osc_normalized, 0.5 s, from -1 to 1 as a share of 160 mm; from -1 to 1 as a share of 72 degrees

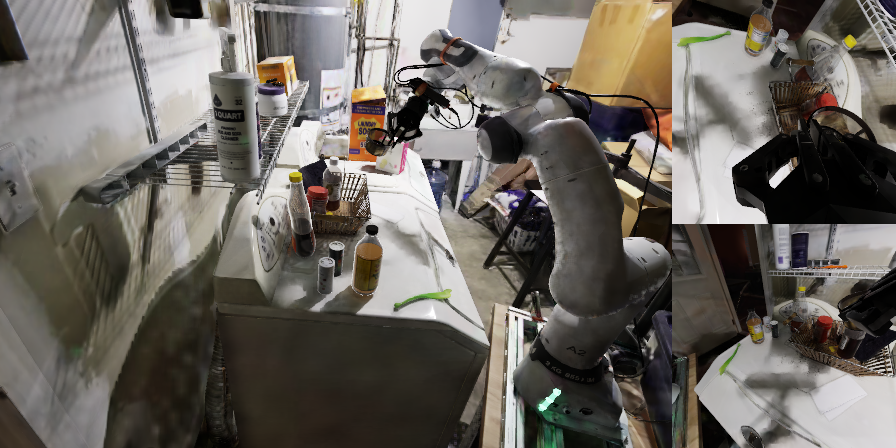R 540 -378 272, 24 69 -68, 90 10 42, 8. Camera 267 662 621, 33 -78 -53, -90 -42 6

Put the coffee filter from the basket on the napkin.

[-0.161, -0.129, -0.550, 0.137, 0.134, -0.169, 1.00]
